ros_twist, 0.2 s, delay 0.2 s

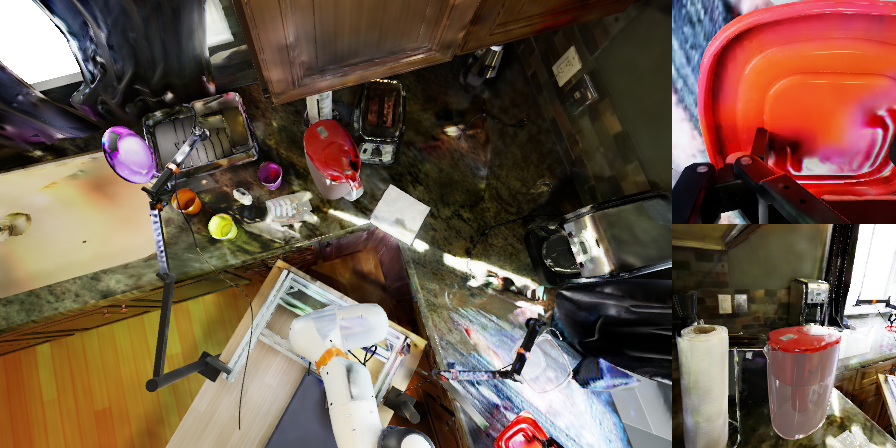R -23 -636 73, 12 28 -95, -91 41 1, 79. Camera 37 39 1354, 18 10 -98, 50 -86 1

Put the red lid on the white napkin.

twist: {linear: {x: 0.001, y: 0.003, z: -0.061}, angular: {x: 0.00, y: 0.00, z: 0.00}}
gripper: {position: 0.068}
